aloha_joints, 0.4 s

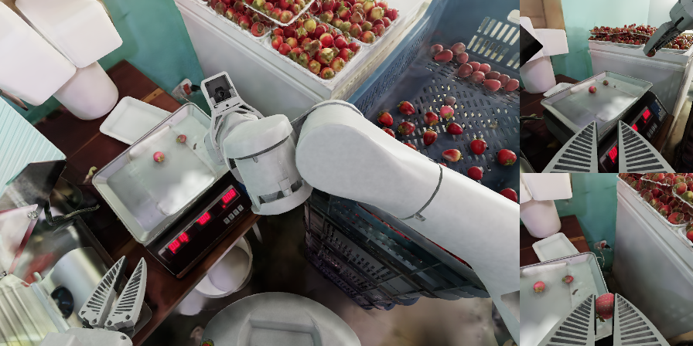R joints 13 -22 -64 -100 109 -50 -62, 615 124 260, 59 36 -72, 52 -86 0, 24. L joints 131 14 -11 -162 -16 16 10, 331 265 224, 91 1 -41, 0 -100 -3, 27. Camera 286 -23 767, 40 11 -91, 8 -99 -9
[2.279, 0.244, -0.196, -2.830, -0.280, 0.275, 0.183, 0.22, 0.227, -0.390, -1.110, -1.742, 1.906, -0.870, -1.085, 0.20]

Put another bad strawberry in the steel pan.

[2.279, 0.244, -0.196, -2.830, -0.280, 0.275, 0.183, 0.23, 0.186, -0.125, -1.243, -1.548, 1.770, -0.758, -1.074, 0.20]
